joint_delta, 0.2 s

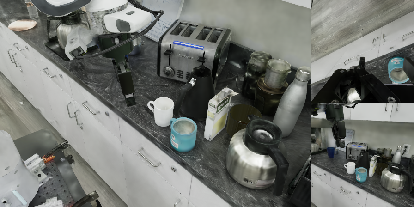R joints -15 -39 -5 -147 -15 113 5, 333 -173 496, 4 -22 -97, 35 92 -19, 64. Camera 88 -651 925, 43 63 -65, 83 -56 0

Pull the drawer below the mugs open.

R501575453501547570502465
